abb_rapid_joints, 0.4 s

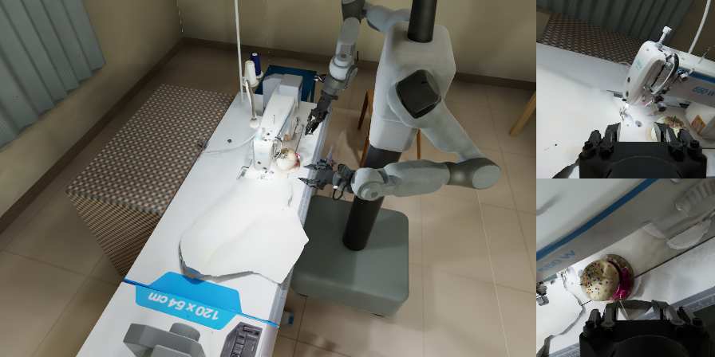R joints 21 37 -83 136 154 29 53, 307 -52 130, 29 29 -91, -38 -84 -39, 49. L joints 108 -90 -66 -132 -19 38 49, 281 236 167, 78 -42 -46, -23 -88 42, 49. Camera 171 1116 1068, 18 -66 -73, -96 -27 0
T_ROB_R: MoveAbsJ [20.9,37.1,-82.9,136.0,154.2,29.0,52.8], vmax, fine, tool0;
T_ROB_R: g_MoveTo 49.1;
T_ROB_L: MoveAbsJ [107.7,-90.0,-65.7,-132.5,-18.6,37.6,48.7], vmax, fine, tool0;
T_ROB_L: g_MoveTo 48.9;

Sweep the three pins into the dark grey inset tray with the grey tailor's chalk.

T_ROB_R: MoveAbsJ [-8.1,42.5,-52.3,134.3,152.5,46.6,60.5], vmax, fine, tool0;
T_ROB_R: g_MoveTo 30.2;
T_ROB_L: MoveAbsJ [116.9,-91.4,-45.6,-134.4,-27.4,29.3,31.1], vmax, fine, tool0;
T_ROB_L: g_MoveTo 27.8;
